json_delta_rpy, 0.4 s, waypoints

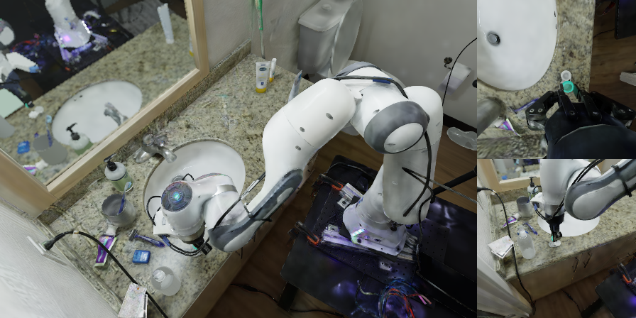R 450 392 67, 0 -1 -100, -97 25 0, 30. Camera 209 555 974, 27 -46 -85, -87 -50 0

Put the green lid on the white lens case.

{"arm": {"position": {"x": 2.4, "y": 17.0, "z": -18.6}, "rotation": {"roll": 0.1, "pitch": 0.0, "yaw": 0.4}, "grip": 0.00}}
